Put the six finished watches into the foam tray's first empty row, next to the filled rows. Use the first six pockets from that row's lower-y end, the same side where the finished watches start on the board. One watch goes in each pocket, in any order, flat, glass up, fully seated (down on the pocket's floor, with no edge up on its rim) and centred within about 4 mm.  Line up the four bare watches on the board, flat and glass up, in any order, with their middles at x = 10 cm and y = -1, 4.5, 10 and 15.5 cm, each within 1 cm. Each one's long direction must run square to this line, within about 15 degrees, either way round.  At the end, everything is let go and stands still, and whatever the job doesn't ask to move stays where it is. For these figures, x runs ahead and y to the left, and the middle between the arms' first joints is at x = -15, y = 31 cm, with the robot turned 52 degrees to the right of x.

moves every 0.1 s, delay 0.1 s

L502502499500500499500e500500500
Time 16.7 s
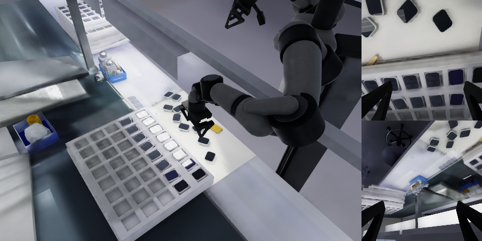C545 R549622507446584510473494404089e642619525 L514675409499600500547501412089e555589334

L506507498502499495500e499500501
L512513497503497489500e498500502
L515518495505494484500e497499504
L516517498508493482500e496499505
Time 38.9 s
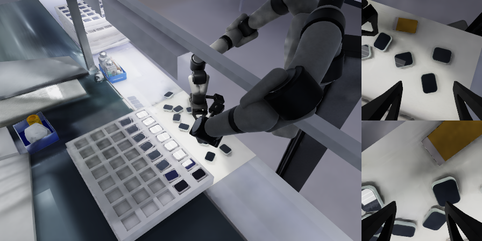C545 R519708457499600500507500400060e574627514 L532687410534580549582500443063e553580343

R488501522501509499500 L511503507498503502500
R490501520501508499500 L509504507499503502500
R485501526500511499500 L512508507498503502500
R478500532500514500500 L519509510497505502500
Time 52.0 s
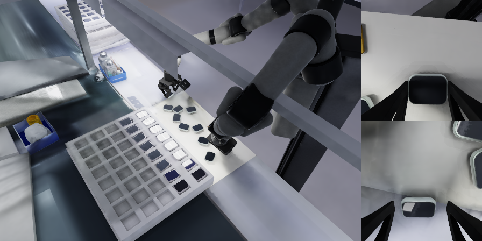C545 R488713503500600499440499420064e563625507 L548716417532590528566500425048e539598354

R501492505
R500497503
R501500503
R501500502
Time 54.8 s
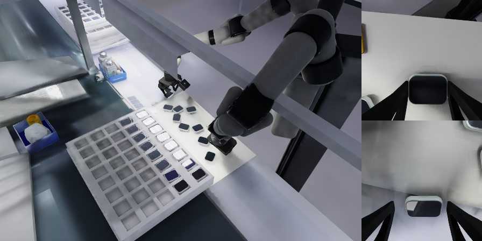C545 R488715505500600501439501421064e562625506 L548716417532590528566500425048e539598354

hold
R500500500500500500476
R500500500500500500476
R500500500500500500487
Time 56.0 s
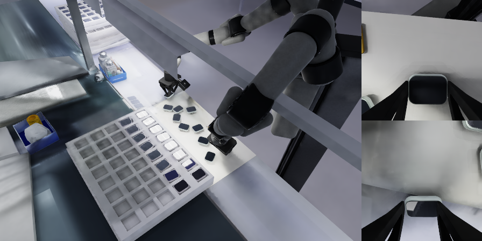C545 R488715505500600501439500421039e562626506 L548716417532590528566500425048e539598354

R500500500500500500526
R500500500500500500515
hold
hold
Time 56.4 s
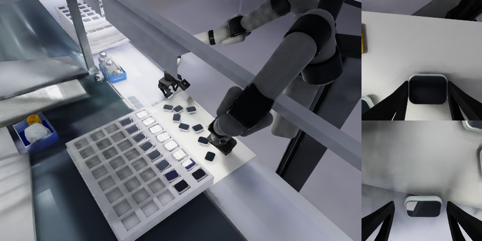C545 R488715505500600501439500421064e562625506 L548716417532590528566500425048e539598354

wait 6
R500495500
R500490500
R499486501
R499485505
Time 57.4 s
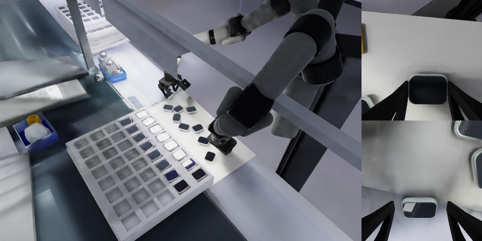C545 R488713503500600499440499420065e563625506 L548716417532590528566500425048e539598354

R498489505
R498495503
R500498502
R500499502
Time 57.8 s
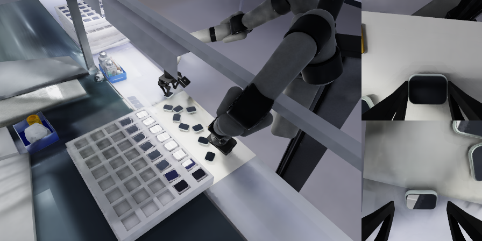C545 R488710504500600500439500420065e564624508 L548716417532590528566500425048e539598354

R500498501
R499498501
hold
hold
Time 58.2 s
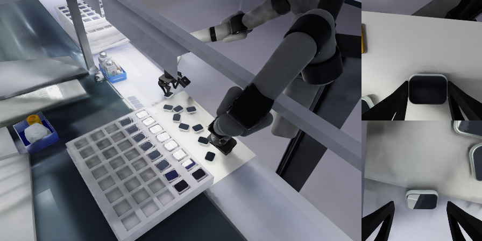C545 R488710504500600500439500421065e564624508 L548716417532590528566500425048e539598354

hold
R499502501
R500505500
R501507500
R500507497
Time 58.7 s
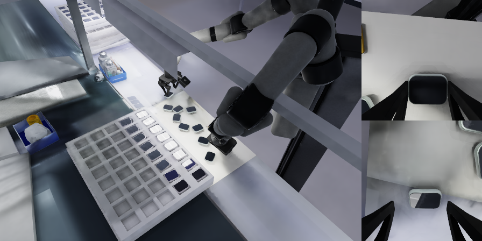C545 R488711506500600501439501421065e564624508 L548716417532590528566500425048e539598354

R501508497
R502509498
R501509498
R502509498
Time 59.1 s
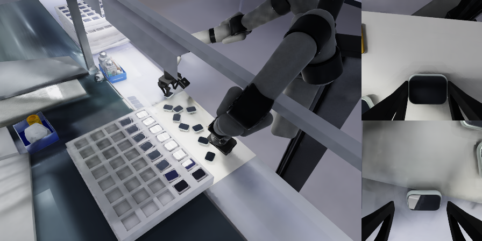C545 R488713506500600502438501421065e563625507 L548716417532590528566500425048e539598354

R502506496
R502503497
R501502498
R501502498
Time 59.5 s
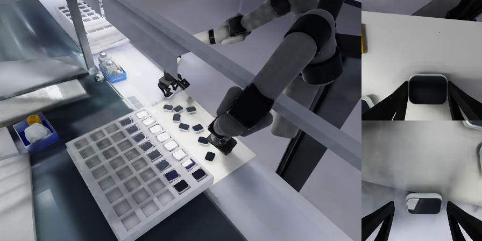C545 R488714506500600501439501421065e563625506 L548716417532590528566500425048e539598354

R501502498
R501502498
R501502499
hold
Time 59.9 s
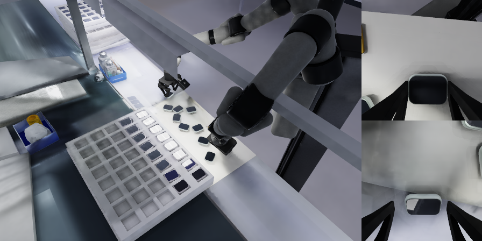C545 R488714505500600501439501421065e562625506 L548716417532590528566500425048e539598354

hold
R501501499500500500475
R501500500500500500475
R500500500500500500487
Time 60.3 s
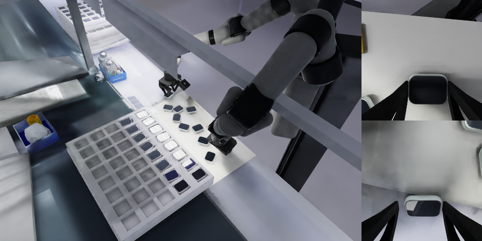C545 R488715505500600501439501421046e562625506 L548716417532590528566500425048e539598354

hold
hold
hold
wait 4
R499499500500500500526
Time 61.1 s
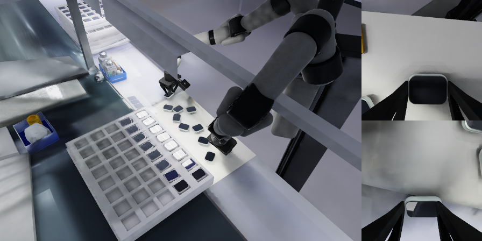C545 R488715505500600501439501421039e562626506 L548716417532590529566500425048e539598354

R500499500500500500526
R500500500500500500515
hold
hold
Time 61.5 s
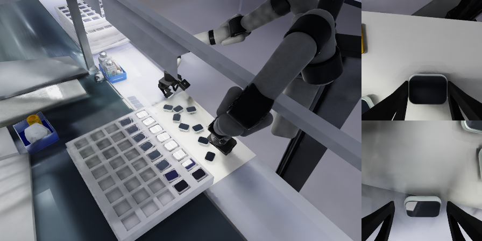C545 R488715505500600501439500421064e563626506 L548716417532590529566500425048e539598354

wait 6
R500495500
R500490500
R499486500
R498484504
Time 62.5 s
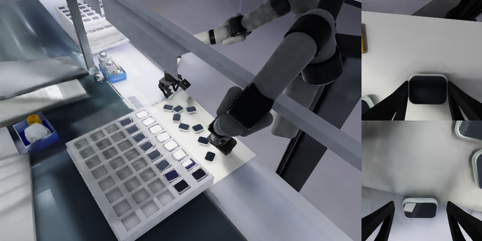C545 R488714503501600499439500420065e563625506 L548716417532590529566500425048e539598354

R499491504
R499497503
R500499501
hold
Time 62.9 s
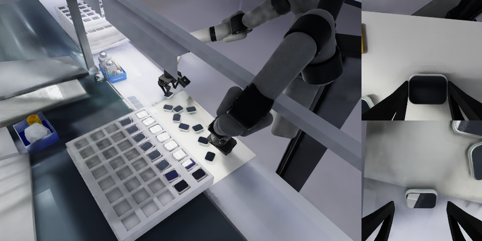C545 R488710504500600500439500421065e564624508 L548716417532590529566500425048e539598354

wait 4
R499502501
R497504501
R498506503
R497506498
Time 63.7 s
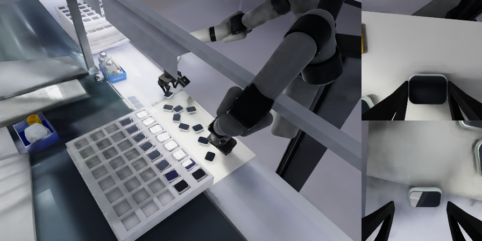C545 R488711506500600501438501421065e563624508 L548716417532590529566500425048e539598354

R496506498
R497506499
R498506498499500500500
R498504498
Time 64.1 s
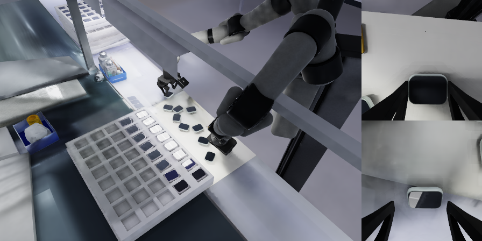C545 R486713507500600501438501421065e561624504 L548716417532590529566500425048e539598354

R499505498
R500507498
R501507496
R502509495
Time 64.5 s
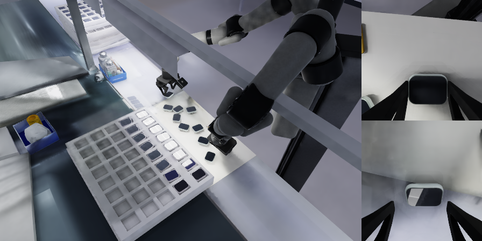C545 R485714508499600502438501422065e559624502 L548716417532590529566500425048e539598354

R502509497
R503509496
R502506495
R503504496
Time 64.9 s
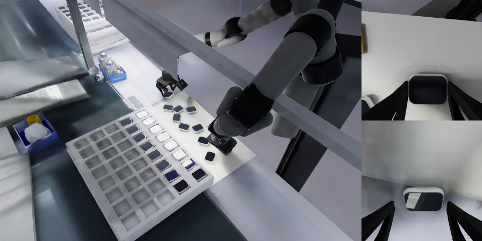C545 R485716507499600502438501421065e558625500 L548716417532590529566500425048e539598354

R503503497
R502502498
R500501498
R501501498
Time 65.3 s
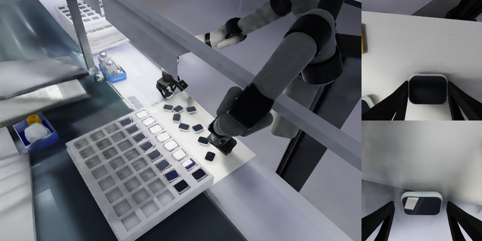C545 R485716507500600501439501421065e558626500 L548716417532590529566500425048e539598354

R502502498
R501501499
hold
hold
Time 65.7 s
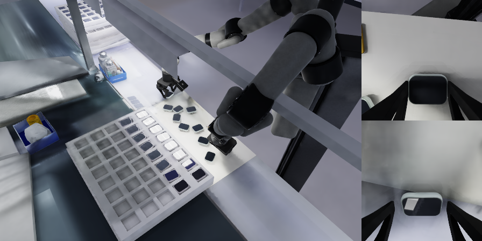C545 R485717506500600501438500421065e558626500 L548716417532590529566500425048e539598354

R500500500500500500476
R500500500500500500476
R500500500500500500486
R500500500500500500494
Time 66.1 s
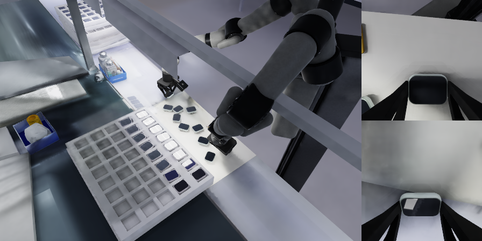C545 R486717506500600501438500421047e558626500 L548716417532590529566500425048e539598354

R500500500500500500494
R500500500500500500494
R500500500500500500504
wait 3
R500497500 L500497500
R500494500 L500494500
R500488501 L500489500
R499483505 L501484500
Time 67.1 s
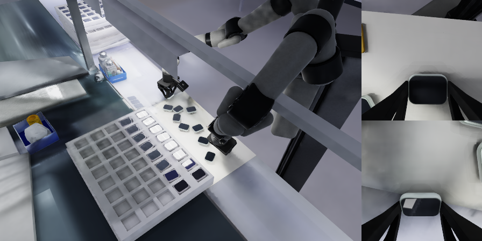C545 R486716504501600499439500421047e558625501 L548715417532590529566501425048e539597353

R500479501502497502500 L501481500500496499500
R504479494502494502500 L500479499499493499500
R513487484501491501500 L496475496499490500500
R518493480502489501500 L493471495499488500500
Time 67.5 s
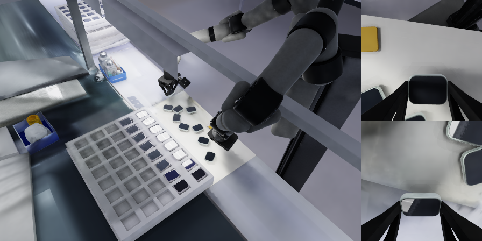C545 R488710501499600499445499417047e564623508 L548708418530590531571501429048e542592351

R517497482502490501500 L493475495499489500500
R518499480501490501500 L488479493500490500500
R521500477501489501500 L485480490500489499500
R523500471501488501500 L482478488500487499500
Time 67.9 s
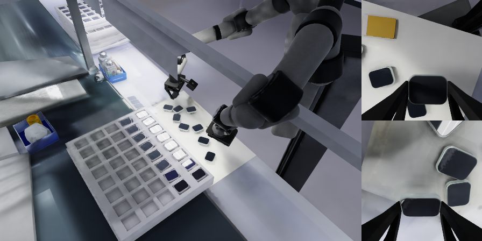C545 R495708492497600501459500409047e570622514 L544699415525591535581500441048e548584346

R513500483501494501500 L489484496500493500500
R512500485501494501500 L487489494500493500500
R517500480501491501500 L482489491500490499500
R522499470500487501500 L477488487500487499500
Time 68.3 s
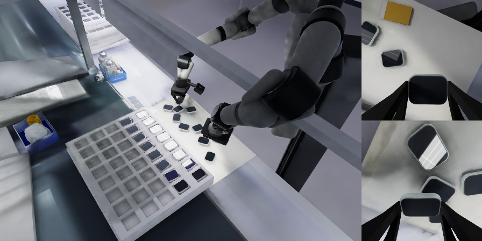C545 R501708483496600501470500405047e573623516 L537693412520590538588500453048e553580343

R513499482500492501500 L485493491500492500500
R512499483501492501500 L484496490500492500500
R516500480502490502500 L479496488500490499500
R522499469501487502500 L472496484500487500500
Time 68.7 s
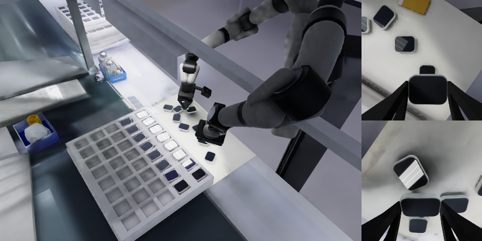C545 R508708474494600501484500401047e575623517 L529691408514590541594501465048e556579341

R512499481500493501500 L486498490500492499500
R511499483500493501500 L487499491500493499500
R515500478501490502500 L479499489500490499500
R522499468500487502500 L473499485500487500500
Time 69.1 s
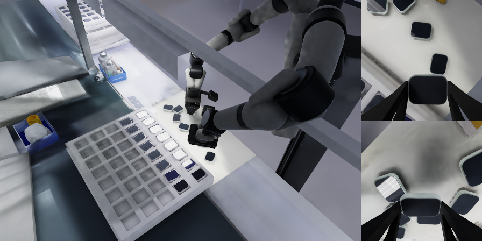C545 R514708465493600500497500400047e576624517 L521690404509590542597501478048e557578340

R514500480500492501500 L486500490500492500500
R512499481500492501500 L487500490499492499500
R515498476501489502500 L478499488500489500500
R522497466500486502500 L471499485500487501500
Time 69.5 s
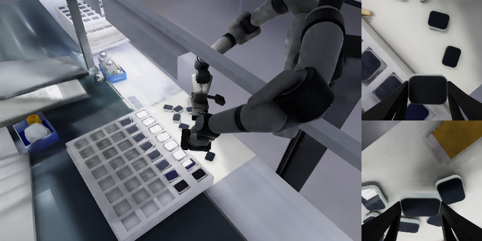C545 R521709456492600499510500400047e577626516 L514690399504590543600500491048e556579340

R513497477499491502500 L484500491500492500500
R512498480500492501500 L485501490500492500500
R516499475500489502500 L479500489500489500500
R522498466499486502500 L472499485499487500500
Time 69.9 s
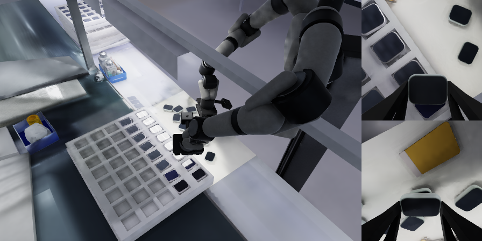C545 R527709447490600498524500403047e576627514 L505690395498590543600500504048e556580340

R513497476498492501500 L484499492500492500500
R511498479500492501500 L484500493500492500500
R515498475500489502500 L479501491501489500500
R522497467499486502500 L472500487500488501500
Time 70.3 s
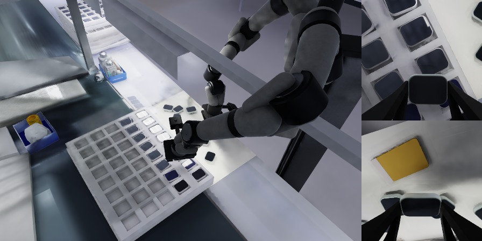C545 R533709438490599496537500407047e574630511 L497690389493590542598499519048e554581340

R513497477499492502500 L484500492500493501500
R512498479499492502500 L485500494500493500500
R515498474499489502500 L478500492500489500500
R522498467499487501500 L472499488500487500500
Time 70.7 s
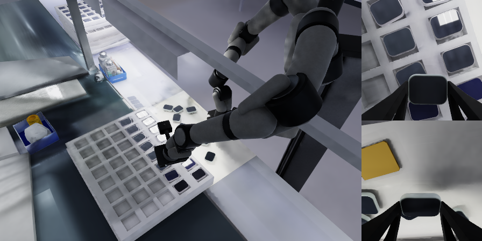C545 R540709428489599494549500413047e573633508 L489690385487590540595500532048e553582341

R513497477499492501500 L484500494500493500500
R507501486499494502500 L486501494500493500500
R505505490500495502500 L483501493500491500500
R510507489500495500500 L480500491500491500500
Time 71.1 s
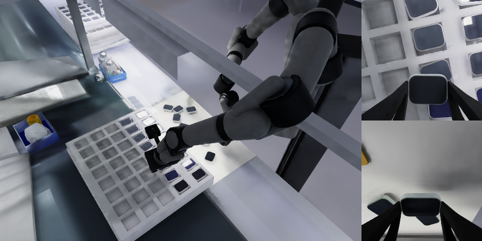C545 R545709420488599491559500419047e571635503 L481690380481591538590500544048e550584342

R509504488499495500500 L484500494501493500500
R504503491499496501500 L490500497501495500500
R502504496 L493502498500496500500
R502504498 L492502499500496500500
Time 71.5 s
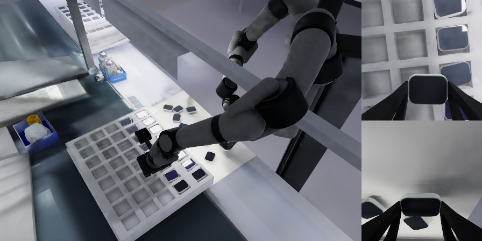C545 R547711417488599490564500423047e571638501 L475690377478590537585500552048e548586343

R502504499 L492502499500496500500
R501503499 L494502499500497500500
R501502499 L495502499
R501502499 L494501500500497500500
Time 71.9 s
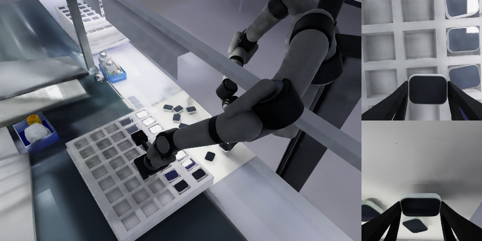C545 R547712417488599490564500423047e571638500 L473691376476591535583500556048e547587343

R501503499 L494501501500497500500
R501503499 L494501501500498501500
R502502499 L497501500
R502500498 L498500501
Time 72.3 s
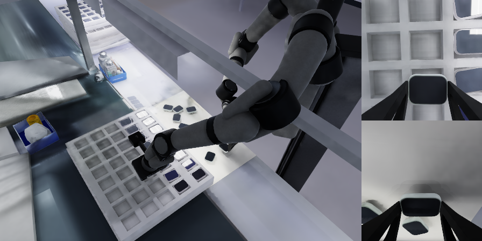C545 R547713417488599490564500423047e571639500 L471691375475591534582500558048e546588344

R501500498 L498499502
L498498502
L498498502
L498498503
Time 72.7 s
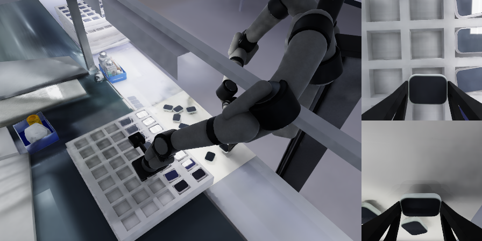C545 R547713416488599490564500423047e571639500 L471692375475591534581500558048e546588344

L499499502
L499499502
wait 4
R500501501 L500502500500498500500
L500504500
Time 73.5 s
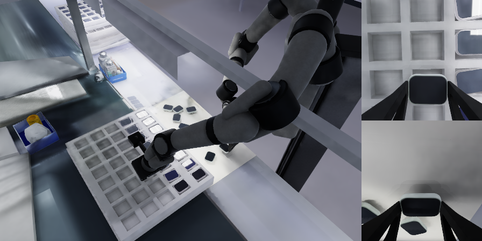C545 R547713416488599490564500423047e571639500 L470692375474590534581501559048e546588344

R501502500 L501506500500498499500
R501502500 L502507500500498499500
R500502501 L501506498
R500502500 L500505498
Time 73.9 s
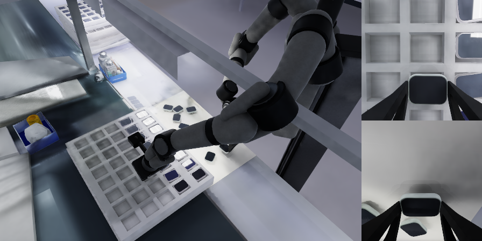C545 R547714416488599490564500423047e571639500 L471693376474590534579500561048e546589344

R500502500 L500505498
R500502500 L500506499
R499501500500499500500 L500506498
R499501500 L500505499
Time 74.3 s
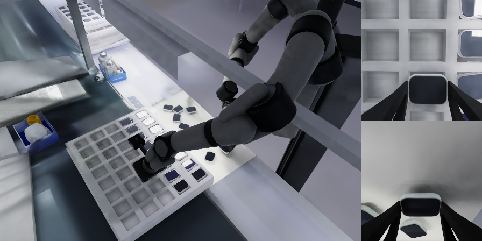C545 R548715416488599490564500423047e571639500 L471695376474591534579500561048e545590345

R499502500 L499502499
R499503500 L498501499
R500503500 L498500498
hold
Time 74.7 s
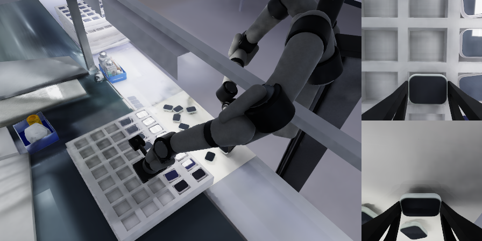C545 R547715417488599490565500424047e571640499 L471696376474591534579500562048e545591345

hold
hold
hold
hold
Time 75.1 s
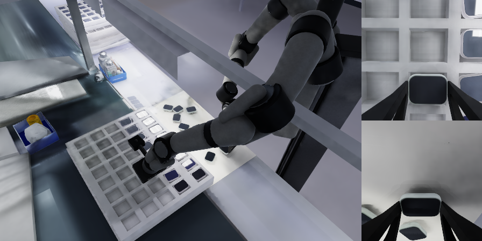C545 R547716416488599490565500424047e571640499 L470696376474591534579500562048e545591345

hold
hold
R500500500500500500514 L501501500500500500514
R500500500500500500508 L501500500500499500508
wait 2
